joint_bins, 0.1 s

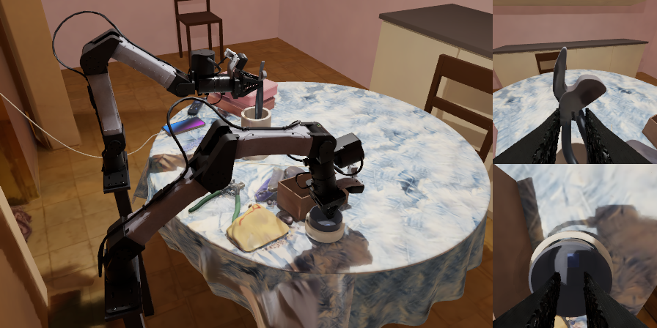R joints 2 144 135 -67 0 0, 543 -213 64, 24 1 -97, 3 -100 -1, 27. L joints -2 88 50 33 0 3, 483 209 268, 100 -4 -8, -5 -100 -5, 28. Camera 103 -906 770, 24 79 -57, 96 -29 0

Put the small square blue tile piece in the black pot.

128 129 141 117 128 119 73 128 134 123 134 128 128 0
